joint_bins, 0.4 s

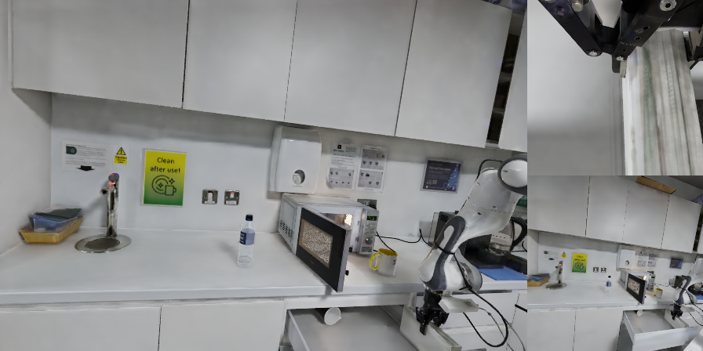R joints 8 4 -18 -166 19 170 -12, 323 -87 -113, 0 1 -100, -30 -95 -1, 46. Camera -115 962 509, 86 -50 -11, -49 -87 11

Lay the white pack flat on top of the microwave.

128 85 105 123 41 94 191 18
